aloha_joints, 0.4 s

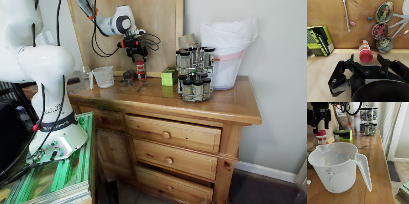R joints 71 15 -26 -119 7 146 -5, 452 456 127, 19 17 -97, -73 69 -3, 87. Camera 217 -590 350, 25 85 -46, 94 -32 -10
[1.241, 0.259, -0.457, -2.080, 0.130, 2.547, -0.088, 1.00]

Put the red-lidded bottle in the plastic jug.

[1.217, 0.273, -0.435, -2.076, 0.181, 2.559, -0.143, 1.00]
